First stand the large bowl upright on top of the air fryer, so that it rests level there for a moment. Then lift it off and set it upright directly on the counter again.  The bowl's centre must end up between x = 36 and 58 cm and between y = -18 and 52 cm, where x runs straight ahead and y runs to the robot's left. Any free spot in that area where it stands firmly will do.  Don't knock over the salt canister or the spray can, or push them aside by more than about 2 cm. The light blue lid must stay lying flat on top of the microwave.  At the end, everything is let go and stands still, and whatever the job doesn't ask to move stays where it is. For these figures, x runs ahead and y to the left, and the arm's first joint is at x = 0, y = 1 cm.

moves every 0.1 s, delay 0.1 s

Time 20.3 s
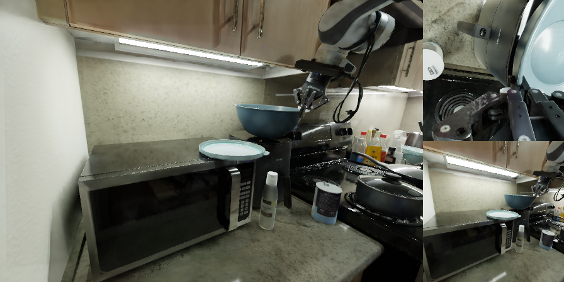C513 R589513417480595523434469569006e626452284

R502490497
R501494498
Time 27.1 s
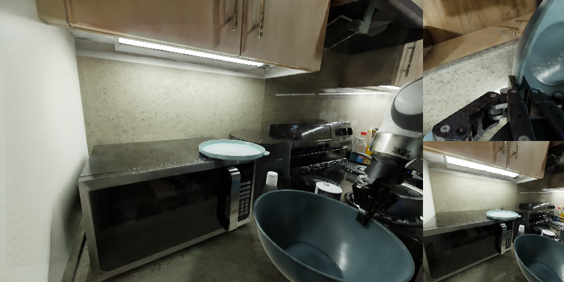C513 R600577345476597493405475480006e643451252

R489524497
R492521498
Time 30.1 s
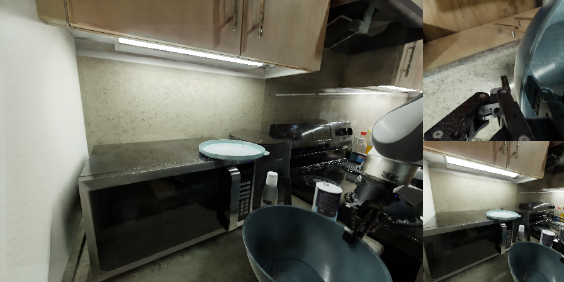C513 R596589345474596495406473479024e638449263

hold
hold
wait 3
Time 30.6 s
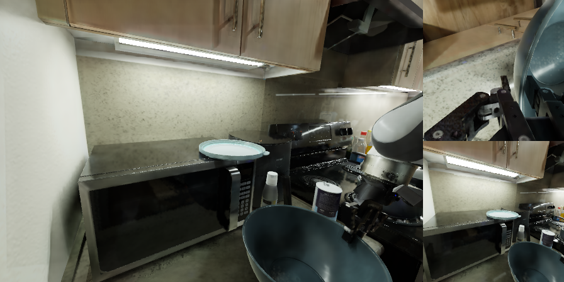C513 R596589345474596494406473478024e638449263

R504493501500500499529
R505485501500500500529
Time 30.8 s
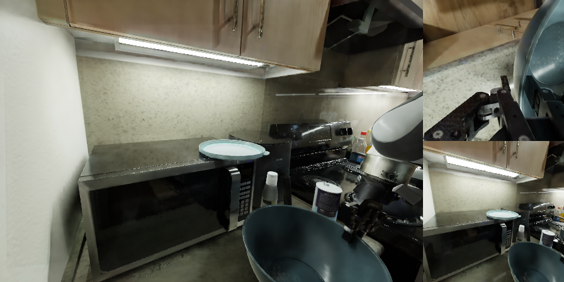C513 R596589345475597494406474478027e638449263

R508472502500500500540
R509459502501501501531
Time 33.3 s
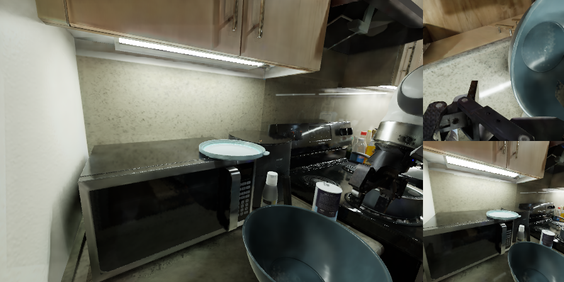C513 R602569346475597493406474479087e645452246

hold
hold
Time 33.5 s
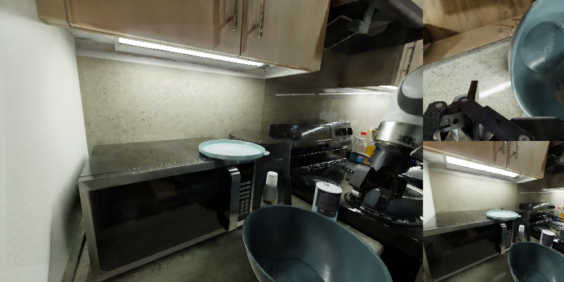C513 R602569346475597493406474479087e645452246

hold
hold
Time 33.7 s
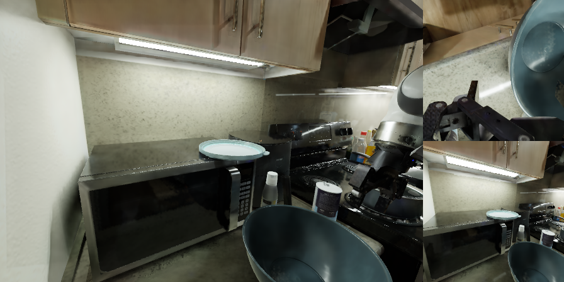C513 R602569346475597493406474479087e645452246

hold
hold
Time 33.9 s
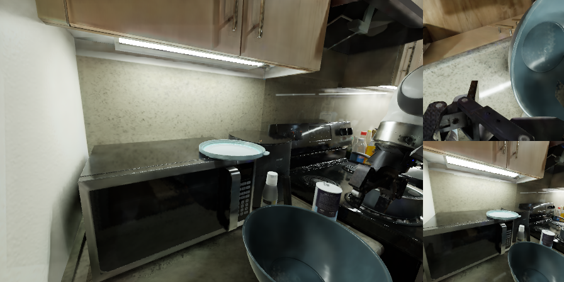C513 R602569346475597493406474479087e645452246

hold
hold
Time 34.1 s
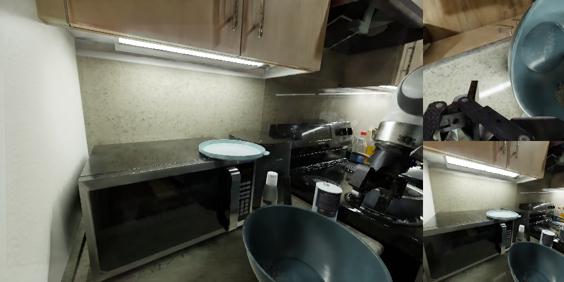C513 R602569346475597493406474479087e645452246

hold
hold
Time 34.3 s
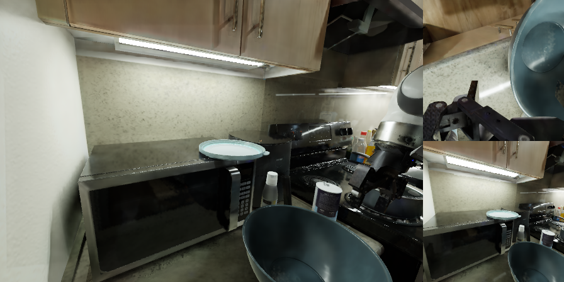C513 R602569346475597494406474479087e645452246

done
